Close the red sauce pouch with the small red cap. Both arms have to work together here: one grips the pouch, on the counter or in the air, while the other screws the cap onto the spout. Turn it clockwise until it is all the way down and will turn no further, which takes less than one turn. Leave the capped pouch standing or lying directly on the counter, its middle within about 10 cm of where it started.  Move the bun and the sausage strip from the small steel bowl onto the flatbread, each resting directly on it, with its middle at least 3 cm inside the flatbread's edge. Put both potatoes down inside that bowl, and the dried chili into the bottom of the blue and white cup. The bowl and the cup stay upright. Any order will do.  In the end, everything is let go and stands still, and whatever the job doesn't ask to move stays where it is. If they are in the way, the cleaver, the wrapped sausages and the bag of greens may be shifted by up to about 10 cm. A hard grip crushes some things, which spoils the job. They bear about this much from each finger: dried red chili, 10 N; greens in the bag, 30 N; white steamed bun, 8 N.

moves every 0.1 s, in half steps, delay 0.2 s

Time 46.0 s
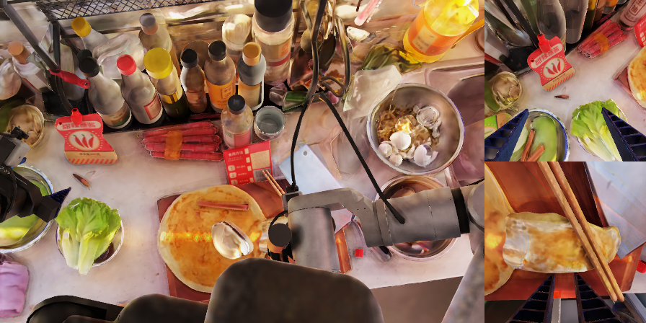C577 R530764261499600499599501515028e588665267 L412725296530584546584499445104e386669200

R494500513500486500500
R493500511500486500500
R495500511500488500500
R495500511502486500500
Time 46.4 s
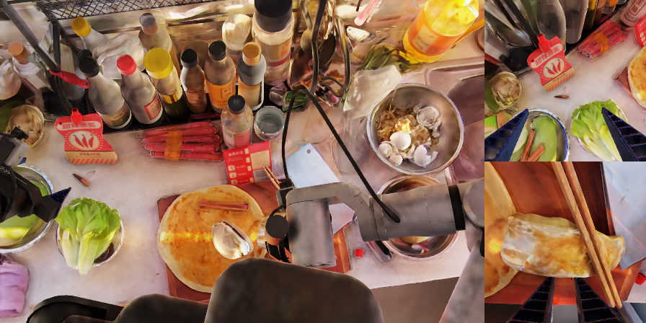C577 R529765264499600498597501525028e587664267 L412725296530584546584499445104e386669200

R496488501502492500500
R498478488
R504450485
R507426489
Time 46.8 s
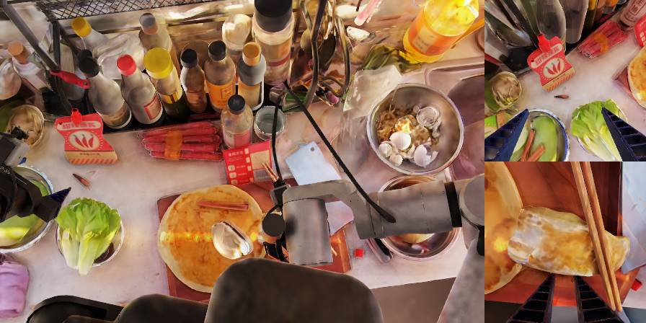C577 R529763264500600499595501530028e586662268 L412725296530584546584499445104e386669200

R504430497
R504446497
R502472498
R500490502
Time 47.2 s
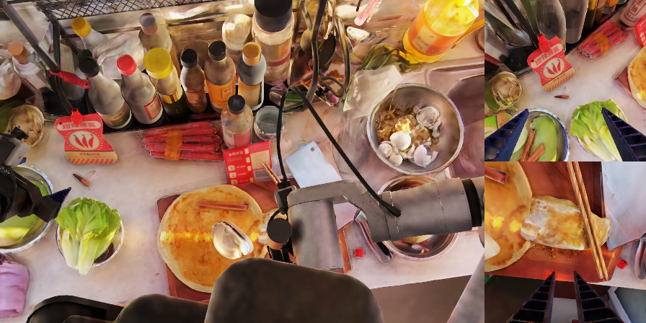C577 R530750261500600499595501530028e589656268 L412725296530584546584499445104e386669200

hold
hold
R500498500500452500500
R500498500500406500500
R500500498500392500500
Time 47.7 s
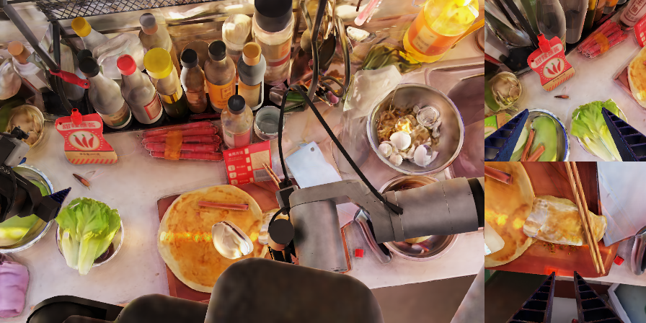C577 R530749262499600499590501544028e589653268 L412725296530584546584499445104e386669200

R498500498500392500500
R500500498500392500500
R500500498500392500500
R500500500502392500500
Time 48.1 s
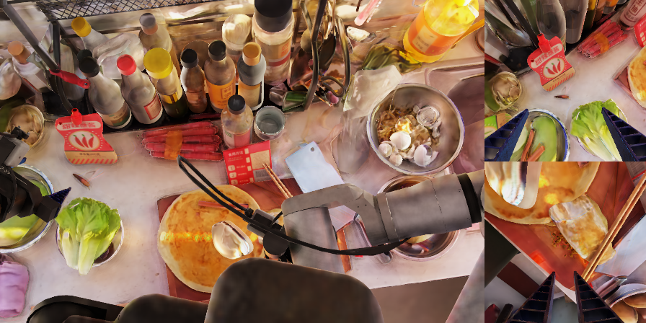C577 R531749261500600498529501596028e586650269 L412725296530584546584499445104e386669200

R500500498502392500500
R517504510500430500500
R535508523498468502500
R552512527503474504500e566506465
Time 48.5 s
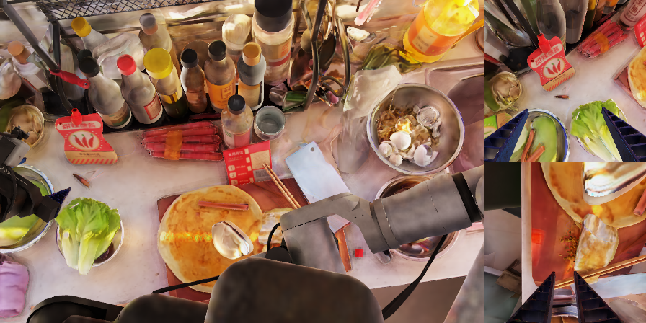C577 R532749262500600499460501592028e587647269 L412725296530584546584499445104e386669200

R557516519503468504500e569512460
R557518500502466500500
R552520499506464497500
R551520487505462495500
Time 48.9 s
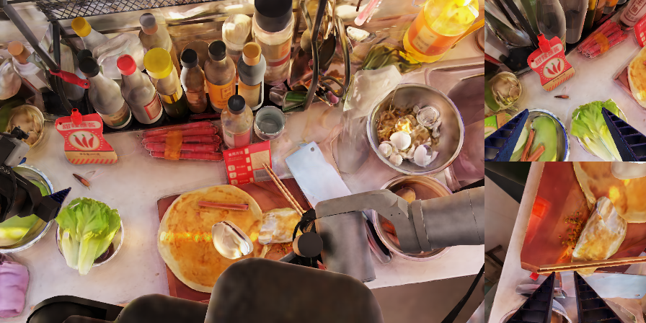C577 R543752267498600501440498580028e597647262 L412725296530584546584499445104e386669200

R550520483505464495500e551528457
R548522479505464495500e552536453
R543522478505468495500
R526512484503480495500
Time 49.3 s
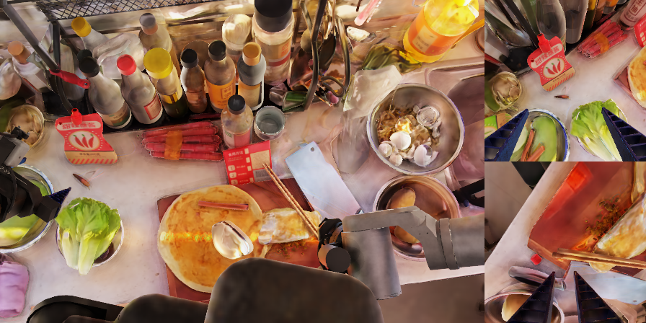C577 R553756265501600507420497560028e605649256 L412725296530584546584499445104e386669200

R522512483501484496500
R524512487503478495500e524520470
R526512480501480496500e526522466
R515508488502488498500
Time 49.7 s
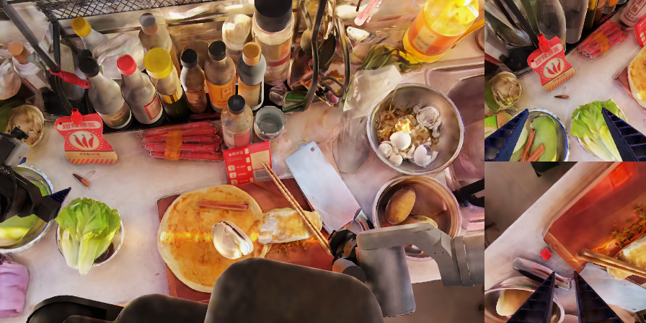C577 R559759263503599510411498545028e610651250 L412725296530584546584499445104e386669200

R513506492502490498500
R515506490501490496500
R511506490502492498500
R509506493502492498500
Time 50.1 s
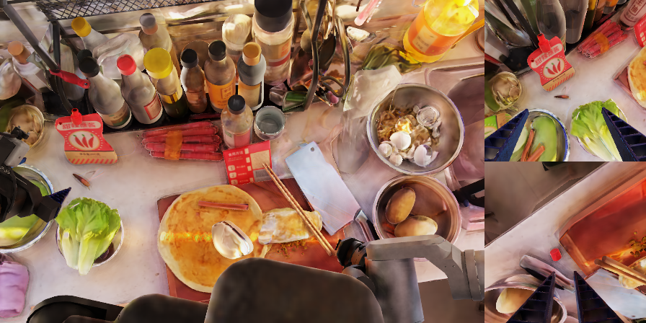C577 R562760261504599512407499537028e613653246 L412725296530584546584499445104e386669200

R509506493500492498500
R509506491500492498500
R511504492502492498500e510508483
R507504493e508510485
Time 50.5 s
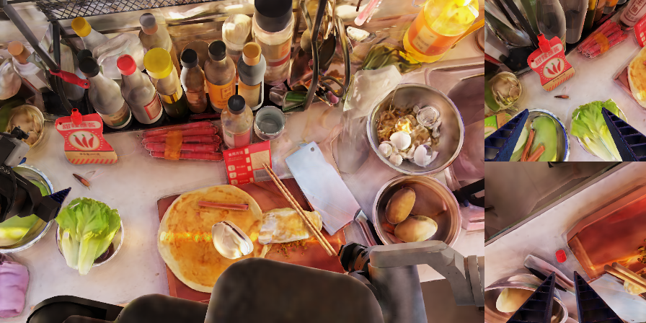C577 R564761260505599513405500532028e614654245 L412725296530584546584499445104e386669200

hold
hold
hold
hold
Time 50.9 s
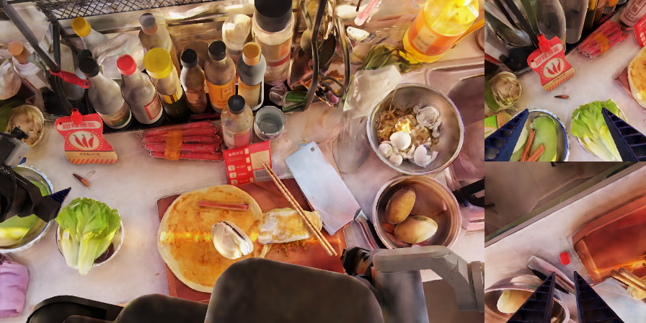C577 R565761259505599514405501530028e615655243 L412725296530584546584499445104e387669200

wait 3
L498502502500498500500e502502498
L491510505502492500500e505510495
L481522511506486501500e511520488
L476534515508480501500e516528484
L474542518510476501500e522536481
L474546520512472498500e527542478
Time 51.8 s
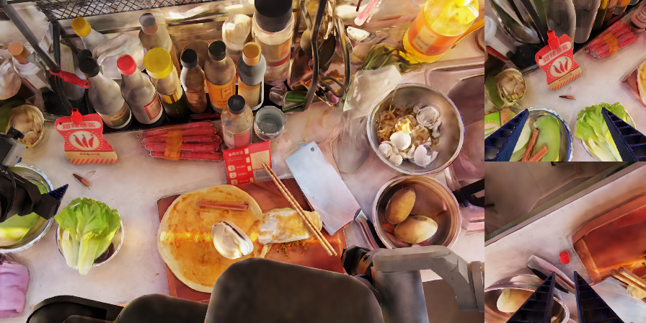C577 R565761259505599514405501530028e615655243 L408729298524582552589503454104e389673198

L480550519514472498500e533548477
L486550518516472498500e539550479
L494550519518472498500e543552478
L507546521518476496500e548552481
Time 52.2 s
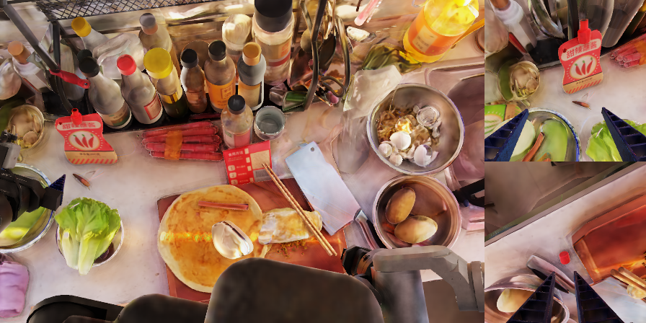C577 R565761259505599514405501530028e615655243 L402739302512576564596507474104e395682194

L523538521519480493500e550552485
L531532522522482495500e552548485
L541526523521486493500e553544489
L552516523519490493500e552542493
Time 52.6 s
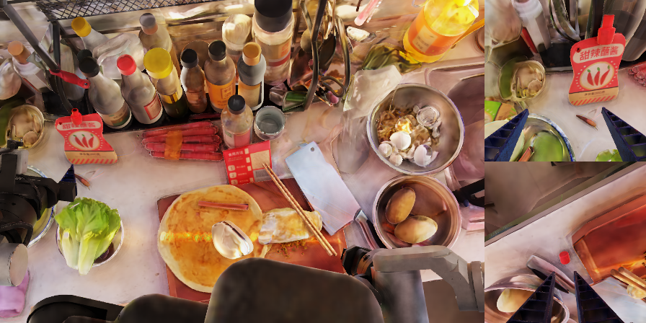C577 R565761259505599514405501530028e615655243 L404747307501565576599508492104e405692190

L552508523519490493500e548536496
L553500521517494492500e544530496
L551498517515498492500e536524497
L536494515512498496500e526516498
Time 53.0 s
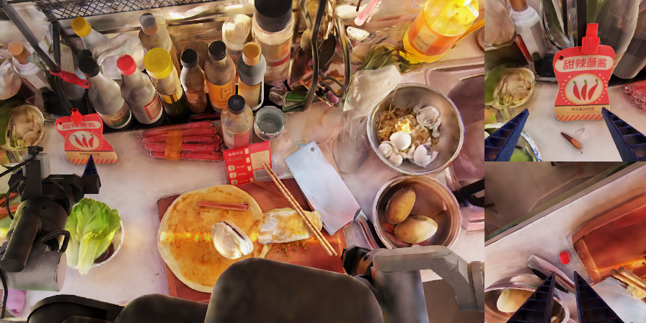C577 R565761259505599514405501530028e615655243 L414749311499555584600504499104e415699188

L523498509506500497500e516510500
L513498504e506504501
L504498501
hold
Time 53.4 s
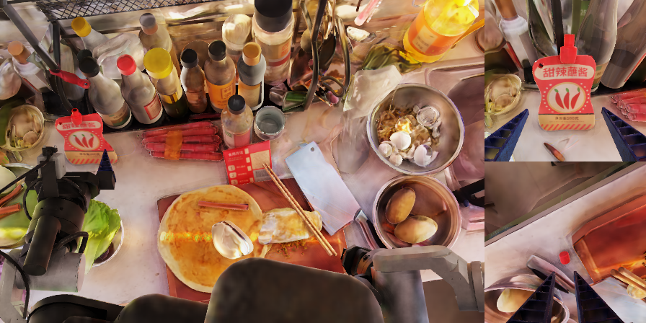C577 R565761259505599514405501530028e615655243 L418748313499550587600502500104e419702188

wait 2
R500512502501502504500 L499506510
R500522502503506510500 L499512520
R504524499503506510500 L499512520
R505526495501504504500 L501512520498502500500
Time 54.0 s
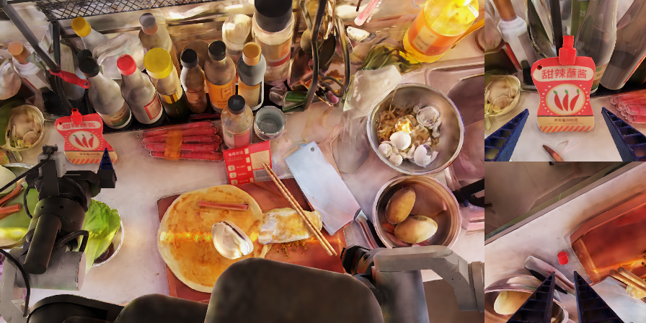C577 R565763260502599516405497531028e616656242 L418749315499550587600501500104e418703190

R504528499 L499514520
R500530498498502502500 L499514522
R500528498 L501514520498500498500
R500526498 L501514520e485506524
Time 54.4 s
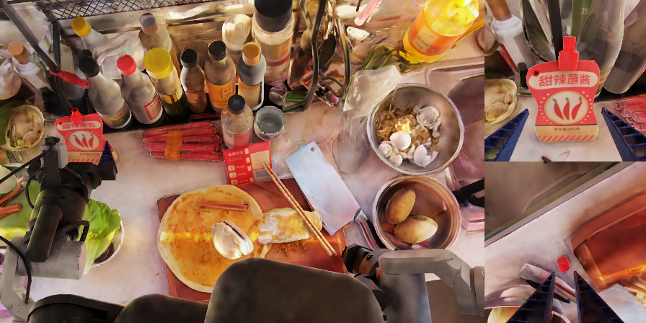C577 R565769261500599516406495533028e617659240 L418751319500550586600502499104e417705194

R498526500 L501514522e487506524
R498518498498500502473 L500510512498502500460
R495508493499500504473 L501502504500500500460
R499502494500500500483 L500502500500500500460
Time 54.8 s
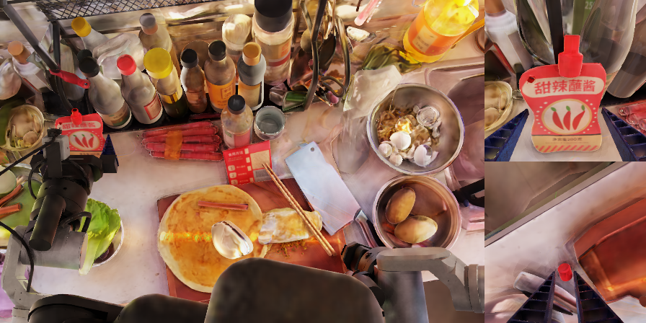C577 R565773262500599516406494533018e616661241 L418753323501551586600501499090e415706198

R499502494498500500483 L500502500500500500460
R499502494498500500483 L500502500500500500460
R499502494 L500502500500500500460
R499502494 L500502500500500500460
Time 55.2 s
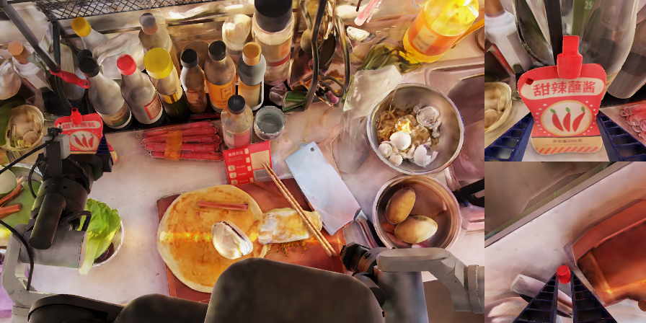C577 R565773262499599516406494533018e616661241 L418753323500551586600501499081e415706198

R499492494 L502490498
R499482492 L501478494502500500490
R499476496 L501466494
R502482500 L500470498
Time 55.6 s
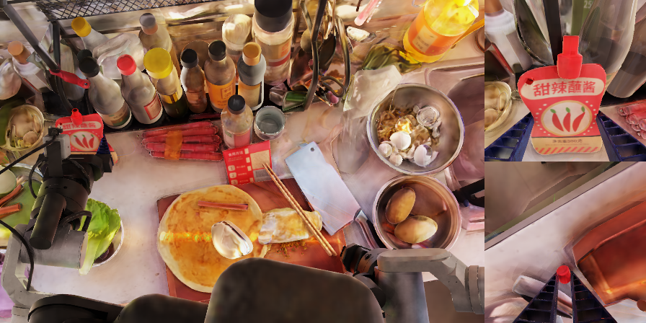C577 R565772260499599516406494533018e616661240 L419752322501551586600501499081e415706198

R499482506500502500490 L501472496508500499490
R499478510498504498490 L501470492510500499490
R498474516500506498490 L503466490510500499490
R496474517500506500490 L503464494510500499490
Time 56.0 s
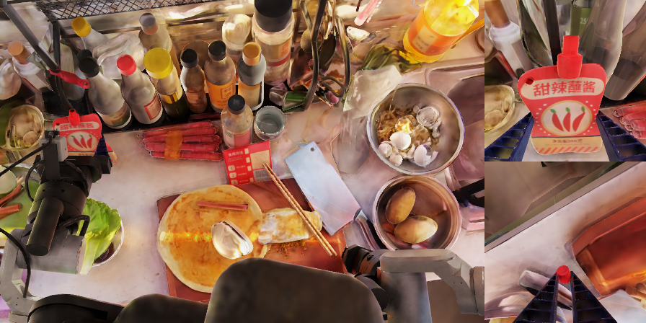C577 R565768260500599514406495535018e617658240 L419748320501548587600500499081e415704195

R496476515500506500490 L503466492510500499490
R496476517500504498490 L503464492510500499490
R496478513500504498490 L503466492510500499490
R494476517500506500490 L501472496508500499490
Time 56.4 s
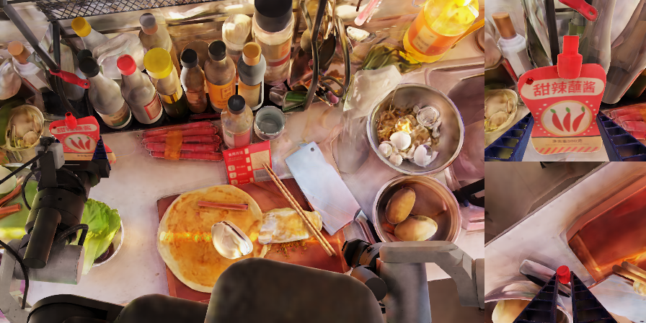C577 R565764262501599513408496539018e616655242 L420742318502543590600499499081e416702191

R494476517498508500490 L501480496
R495478521500508498490 L502480498506500499490
R497480521500506498490 L502482498
R496482517500504500490 L500484498
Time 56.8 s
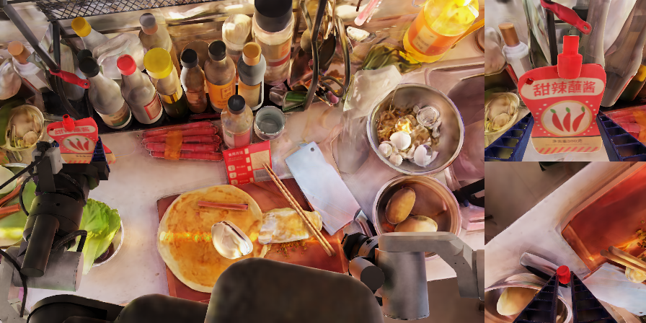C577 R564760265503599511410497544018e615652244 L420739317502540592600498498081e417701188

R496482517500504498490 L500484498504500501490
R498484514500506498490 L500484498
R496486515 L502486498504500499490
R498488512500504500490 L502486500
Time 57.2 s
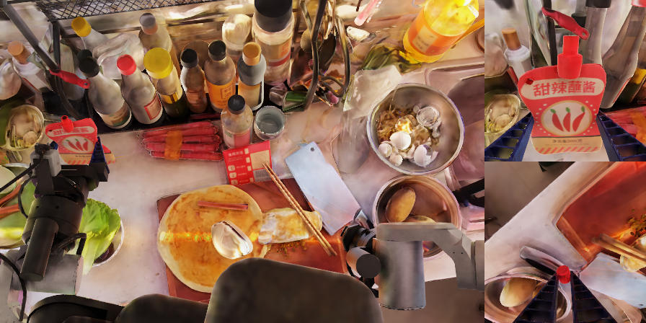C577 R563757267504599510412499547018e614650245 L421737316502539592600499499081e417700187

R497488510 L500488500
R498488512500504498490 L500486500504500499490
R499494506 L498490500
R497494508 L500492500
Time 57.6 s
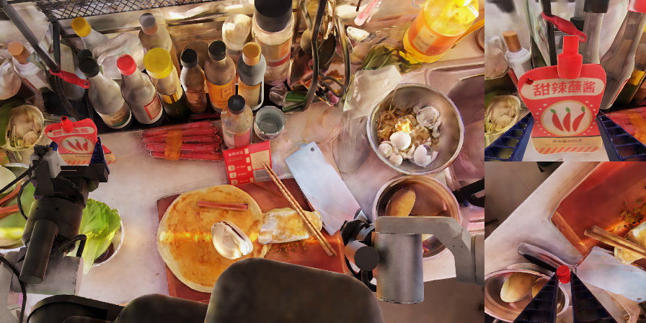C577 R563755268504600508413500550018e613649246 L421736316502538593600498498081e418700186

R499492508 L500494502
R499490508502502500490 L500494502
R499492508 L500494502e492494501
R499492506500502500490 L500494502e490494501
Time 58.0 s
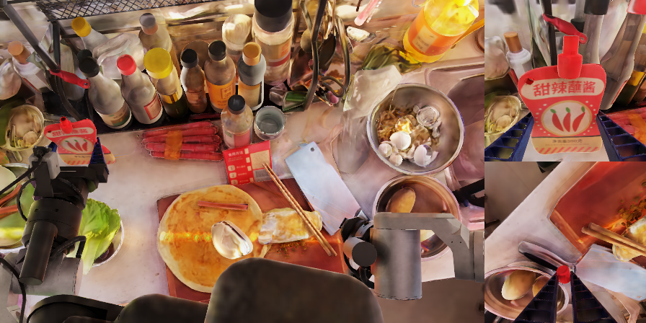C577 R563754269505600509414500550018e613648247 L421736316502537593600498499081e418699186

R499492506
R499492510500502498490
R499492508e493490509
R497492508
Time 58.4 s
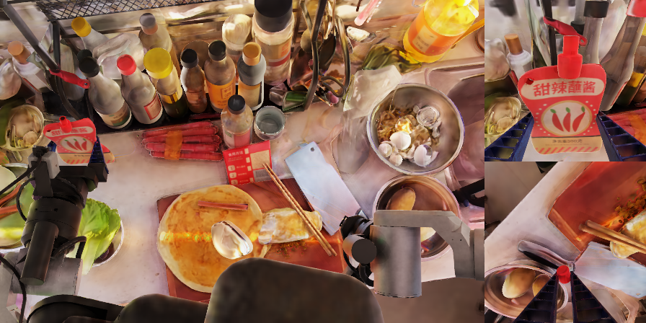C577 R563753269505600508414500552018e612648248 L421735316502537593600498498081e417699186

R499494504500502500490
R499496504
R499494506500502500490
R497492506
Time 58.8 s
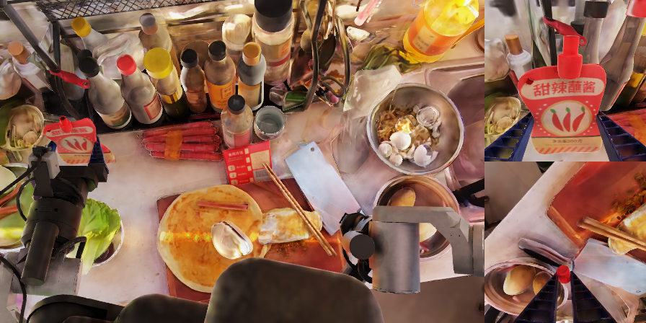C577 R563752270506600508415501553018e612646248 L421735316502536593600498499081e417699186

R497494506
R499496504
R499498504
R499498504
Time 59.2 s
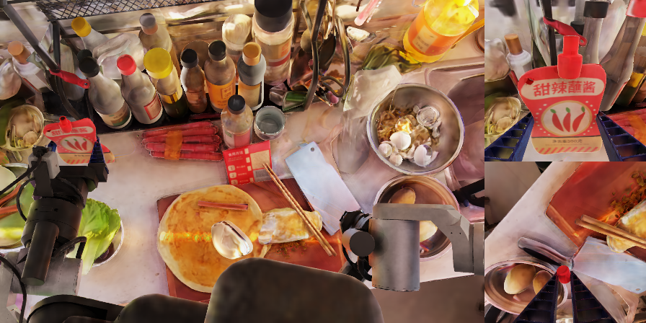C577 R562751271505600507415501553018e611646249 L421735316502536593600498499081e417699186

R499498504
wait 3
R487500496499504504490e498504502
R455506482492514517490e500514500
R411508466482524535490e502530498
R371500459476534548490e505544495
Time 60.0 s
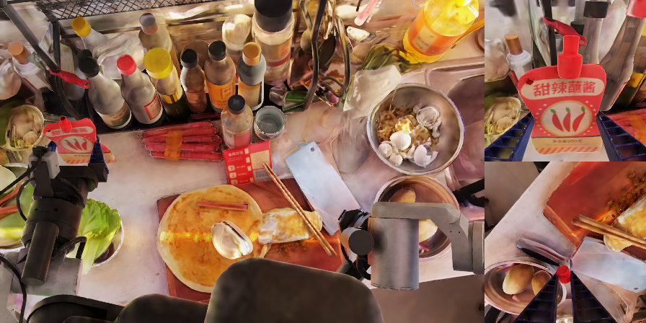C577 R558751270501600505418498557018e611648249 L421735316502536593600498499081e417699186

R339482461470546561490e505556491
R318454470463556572490e508564483
R318422494460564576490e509568477
R330390523454570579490e506570471
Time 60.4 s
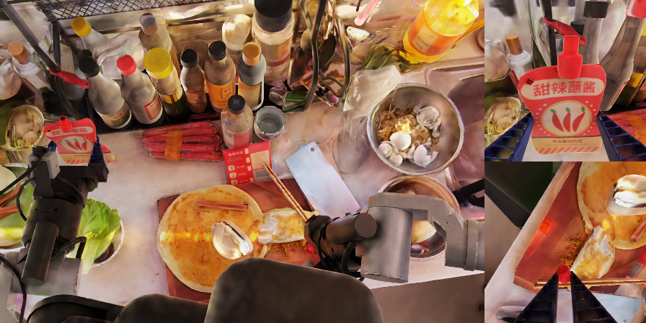C577 R526747261458590490445483582018e612658247 L421735316502536593600498499081e417699186

R358366556452572579490e505568463
R397356589454572575490e505564459
R440358609455570571490e504558455
R482372618458564564490e504550455
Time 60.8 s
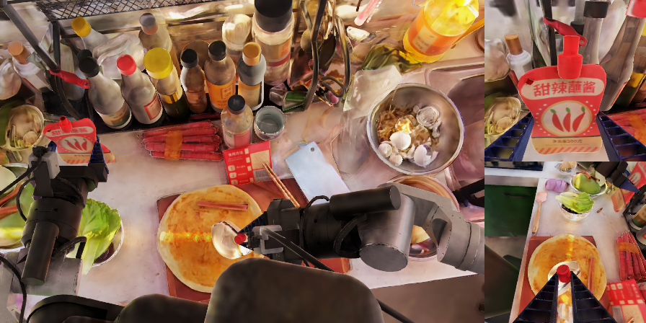C577 R495720270413549500500500600018e614671240 L421735316502536593600498499081e417699186

R513396609465554555490e503540459
R526428585475540540490e502528467
R521462552485524522490e501518480
R509486521493510509490e499508492
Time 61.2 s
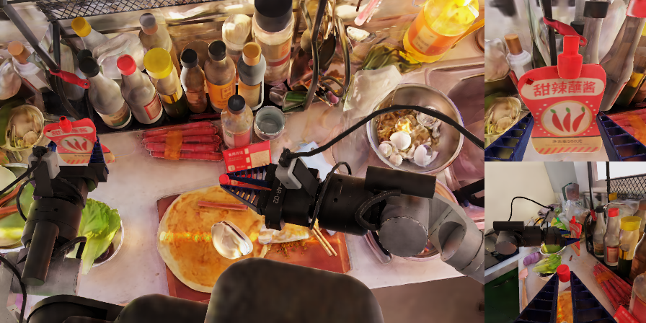C577 R494698292405516528532532589018e614679233 L421735316502536593600498499081e417699186

R503498506
hold
hold
hold
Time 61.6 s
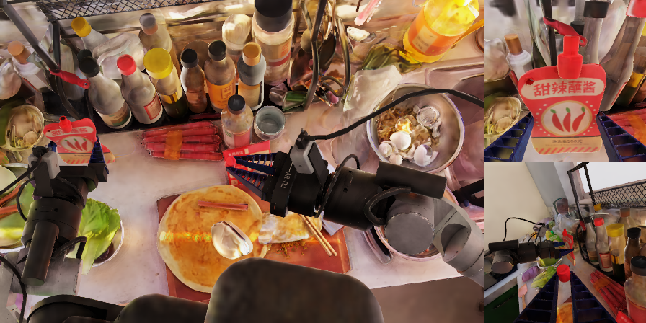C577 R495696295406513531534536587018e614681231 L421735316502536593600498499081e417699186

hold
L514500500500504500490e502502500
L552504499500514498490e502502502
L604506496501526496490e501504504
L650504490503536494490e499506508
L679496480503544492490e499508510
L693486464507548491490e500508512
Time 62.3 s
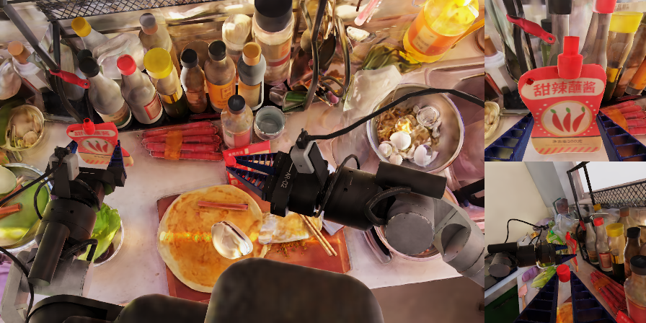C577 R495696295406513532534536587018e614681231 L440736315518536592598497482081e417699187

L693474450509548489490e497508510
L683466439508546487490e497506510
L659456436513542488490e499506510
L629458438511534488490e499504508
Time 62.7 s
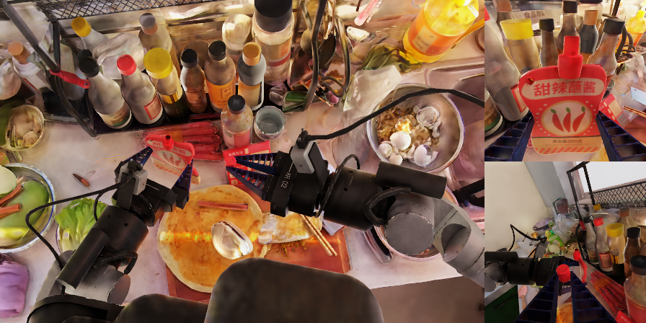C577 R495696295406513532534536587018e614681231 L478732305551529581586493449081e416700189

L594466451507524489490e499504506
L558476470505516493490e501504504
L523488489504506497490e500502502
L506496497
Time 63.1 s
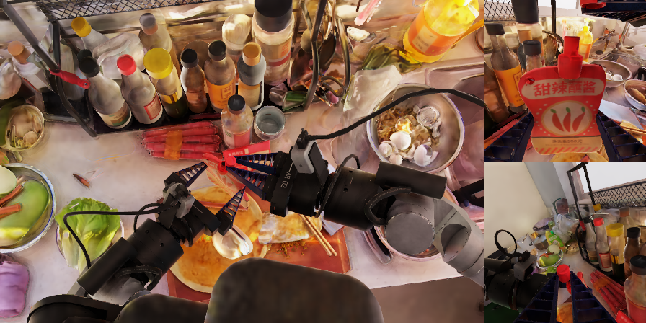C577 R495696295406513532534536587018e614681231 L498725295567520572574491434081e416701190

hold
hold
hold
R500506498
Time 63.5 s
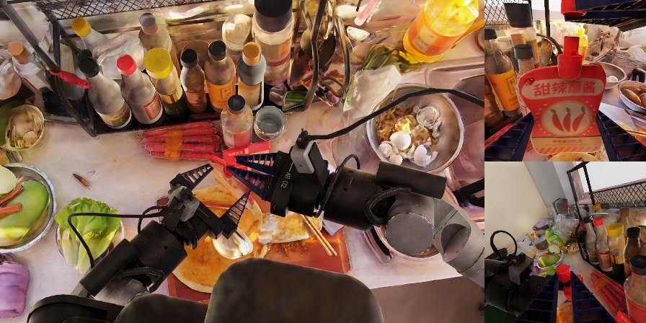C577 R495696295406513532534536587018e614681231 L499725295567520572574491433081e416701190

R500510498
R500514498
R498514498
R498510498
R499510496
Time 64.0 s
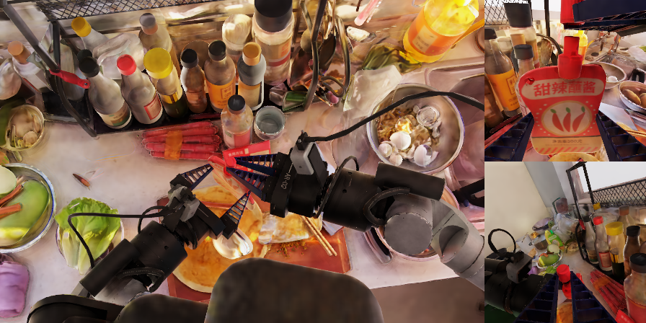C577 R495698295406512532534536587018e614682230 L499725295567520572574491433081e416701190

R499514494
R497512496
R497512496
R499514496
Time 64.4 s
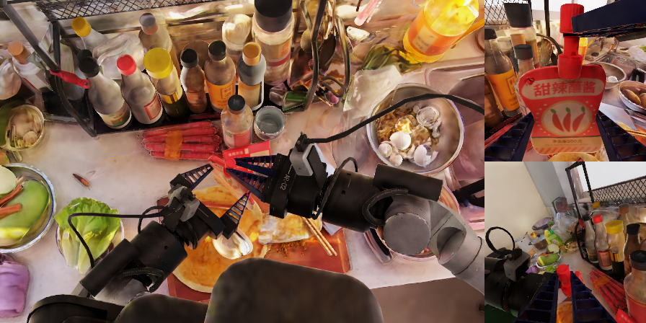C577 R495699295406512532534536587018e613684230 L499725295567520572574491433081e416701190

R499514496
R500508498
R500504498
hold
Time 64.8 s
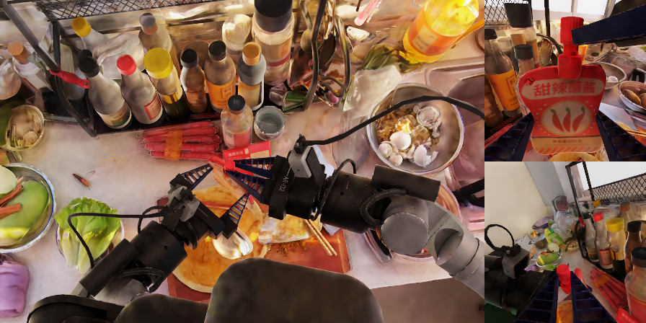C577 R495701294406512532534536587018e613685229 L499725295567520572574491433081e416701190

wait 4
R500500500500500500518
R500500500500500500518
R500500500500500500514
hold
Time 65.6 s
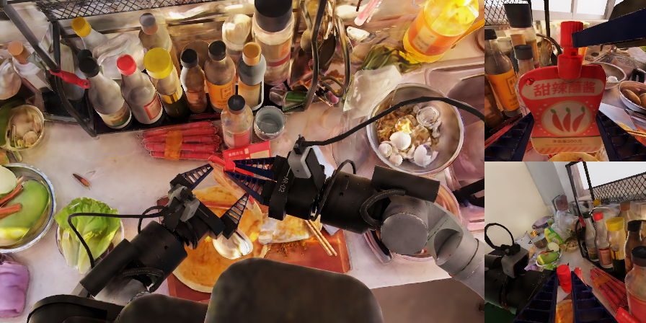C577 R495701294406513532534536587032e613685229 L499725295567520572574491433081e416701190

hold
hold
hold
R500500500498496488500
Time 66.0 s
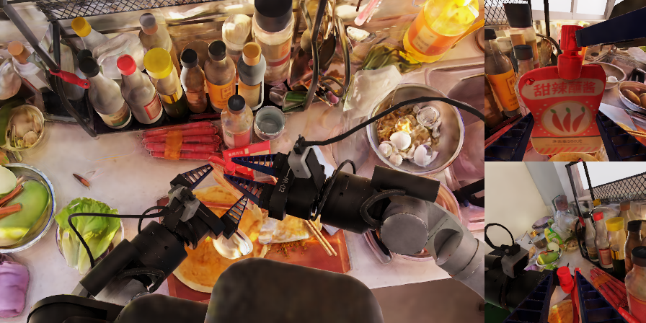C577 R495701294406513532534536587034e613682231 L499725295567520572574491433080e416701190

R500502500495494476500
R498496500496492468500
R498498498493490467500
R500498498493490465500
R500500500493492465500
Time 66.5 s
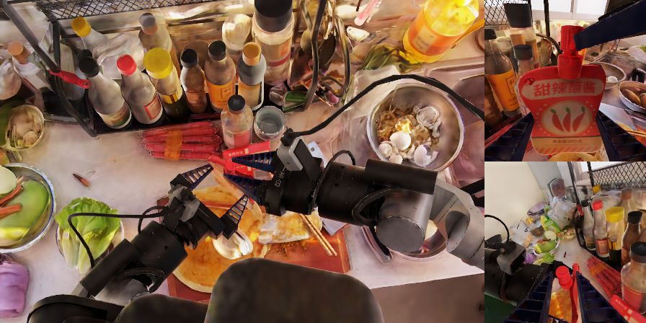C577 R495702294409533526537534587034e614669241 L499725295567520572574491433080e416701190

R500498502493490467500
R498498502493490467500
R499498504491492467500
R498496502491490467500
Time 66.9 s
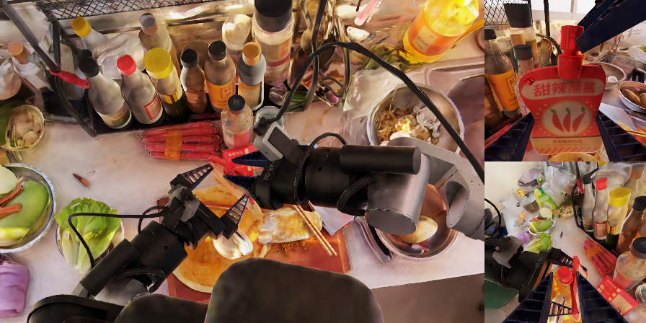C577 R495703294419556517539530587034e609656251 L499725295567520572574491433081e416701190

R500496502491490467500
R501496504491492467500
R500498502491492467500
R498498502491490467500
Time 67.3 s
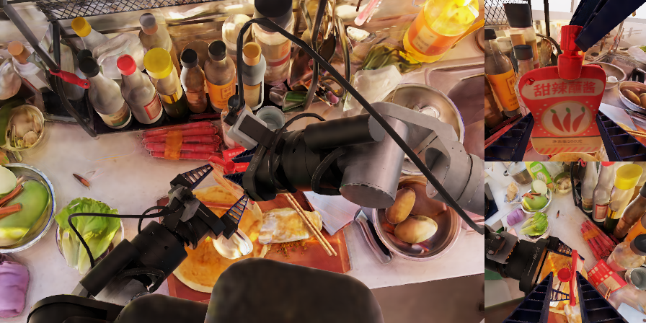C577 R495703293435575508540526588034e598648261 L499725295567520572574491433080e416701190

R498496502489490467500
R501496504490490469500
R501498504490492469500
R500498502489492467500
